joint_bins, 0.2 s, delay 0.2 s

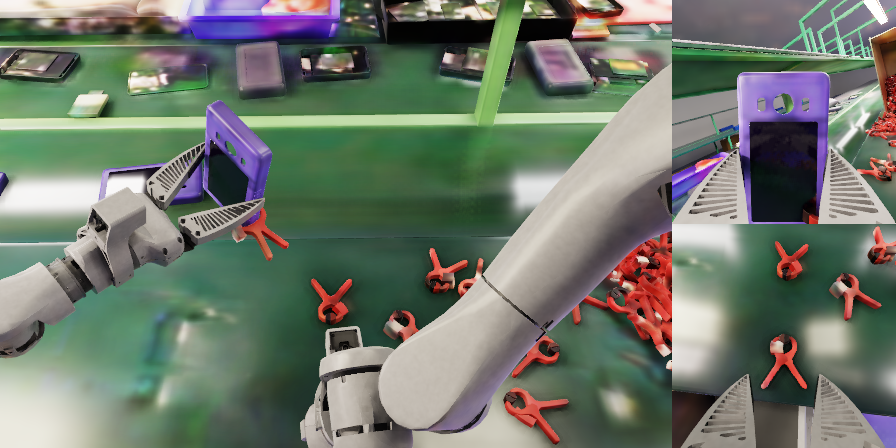R joints 28 -16 -134 -144 165 34 -55, 335 -12 49, 31 3 -95, 11 -99 0, 86. L joints 15 76 110 -98 -55 -42 -3, 626 146 249, 71 -71 0, -68 -68 -29, 109. Camera 28 4 813, 67 -1 -75, -2 -100 0

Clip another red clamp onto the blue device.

123 132 124 131 125 132 130 187 128 128 128 128 128 128 128 148
